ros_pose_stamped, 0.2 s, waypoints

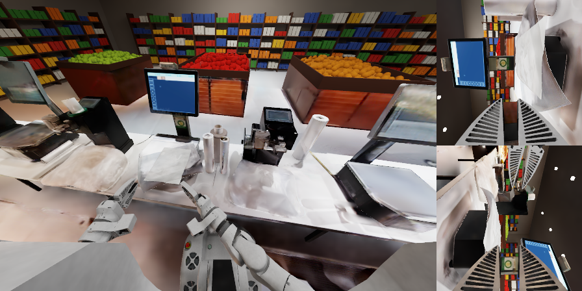R 245 182 211, 70 71 2, -2 0 100, 32. L 242 407 243, 99 -3 -12, -12 2 -99, 24. Base. Camera -98 26 775, 75 -1 -66, 0 -100 1
right_pose: {position: {x: 0.2453, y: 0.1825, z: 0.2114}, orientation: {x: 0.262, y: 0.650, z: 0.659, w: 0.275}}
right_gripper: {position: 0.0319}
left_pose: {position: {x: 0.2422, y: 0.4072, z: 0.2429}, orientation: {x: -0.518, y: 0.542, z: -0.473, w: 0.463}}
left_gripper: {position: 0.0238}
base: {forward: 0.0000, left: 0.0000, turn_left: 0.000}

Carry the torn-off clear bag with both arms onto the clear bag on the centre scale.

right_pose: {position: {x: 0.2437, y: 0.1815, z: 0.2148}, orientation: {x: 0.263, y: 0.649, z: 0.659, w: 0.275}}
right_gripper: {position: 0.0338}
left_pose: {position: {x: 0.2421, y: 0.4072, z: 0.2428}, orientation: {x: -0.518, y: 0.542, z: -0.473, w: 0.462}}
left_gripper: {position: 0.0240}
base: {forward: 0.0000, left: 0.0000, turn_left: 0.001}
